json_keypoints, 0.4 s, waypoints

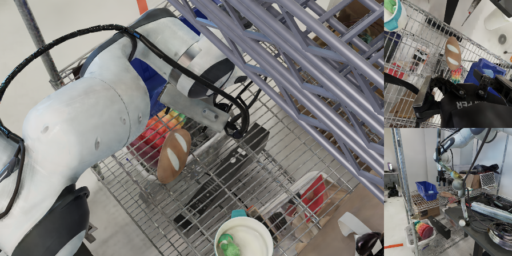R 676 160 104, -27 8 -96, -46 86 20, 89. Camera 357 -274 1140, 28 35 -89, 79 -61 0
{"arm": {"points": [708.0, 150.2, 219.3, 700.7, 112.9, 93.2, 650.6, 206.7, 115.1]}}

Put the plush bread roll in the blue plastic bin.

{"arm": {"points": [702.7, 159.0, 150.7, 696.0, 120.7, 24.8, 640.8, 211.5, 46.9]}}
